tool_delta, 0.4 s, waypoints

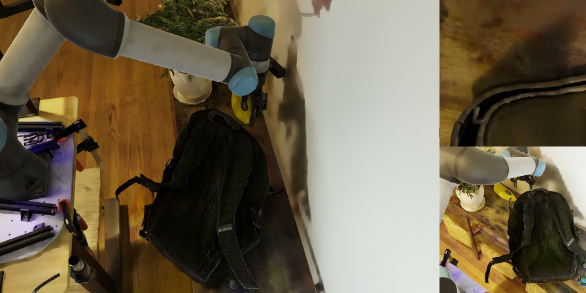R 102 847 741, -5 98 -21, 41 -17 -90, 85. Camera 1333, 0 82 57, 100 0 0

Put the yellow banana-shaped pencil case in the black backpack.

R522433523512515432501
